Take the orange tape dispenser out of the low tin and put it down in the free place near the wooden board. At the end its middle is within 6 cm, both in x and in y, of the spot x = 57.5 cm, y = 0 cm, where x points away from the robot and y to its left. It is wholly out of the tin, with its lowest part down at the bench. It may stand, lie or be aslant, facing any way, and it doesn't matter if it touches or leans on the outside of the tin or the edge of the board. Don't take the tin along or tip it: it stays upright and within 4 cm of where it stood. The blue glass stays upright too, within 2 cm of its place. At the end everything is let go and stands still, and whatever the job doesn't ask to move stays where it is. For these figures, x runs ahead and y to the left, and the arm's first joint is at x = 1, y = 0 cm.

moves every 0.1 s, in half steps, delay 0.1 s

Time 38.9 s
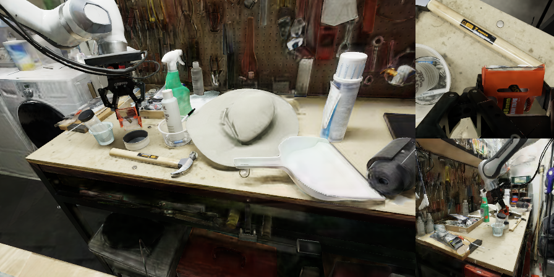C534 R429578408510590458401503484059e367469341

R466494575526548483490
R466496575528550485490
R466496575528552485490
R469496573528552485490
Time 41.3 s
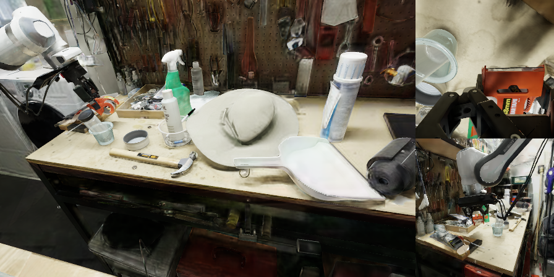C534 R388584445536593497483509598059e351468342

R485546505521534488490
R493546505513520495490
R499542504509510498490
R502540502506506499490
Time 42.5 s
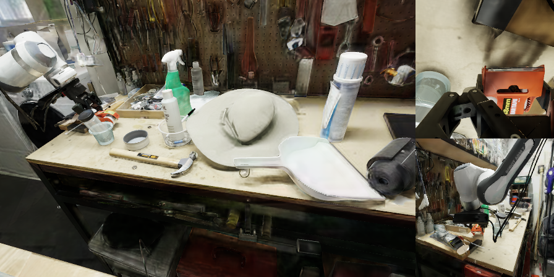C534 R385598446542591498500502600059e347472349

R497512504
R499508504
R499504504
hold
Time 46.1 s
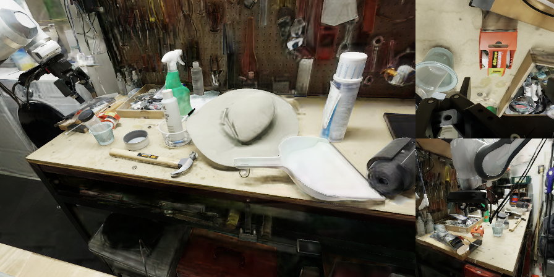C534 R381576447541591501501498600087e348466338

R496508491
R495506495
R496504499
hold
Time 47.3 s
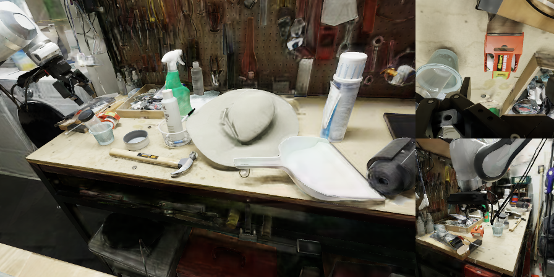C534 R380577446541591499501500600087e348466338

hold
hold
hold
hold
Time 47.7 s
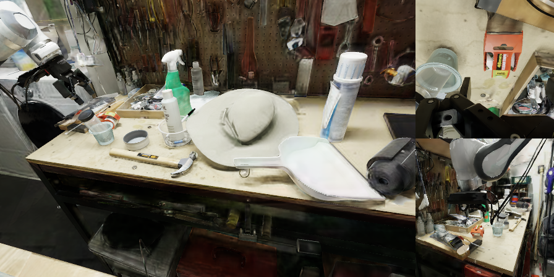C534 R380577446541591500501500600087e348466338

hold
hold
hold
hold
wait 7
done
